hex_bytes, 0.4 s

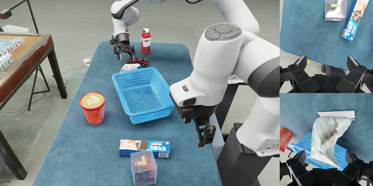R -74 651 1081, 18 64 -75, 77 38 51, 85. L 169 500 410, 0 100 2, -23 -2 97, 85. Camera 765, 1 64 77, 100 -1 0

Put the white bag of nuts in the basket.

8037FC8018008008000047FC7F7807800800800000
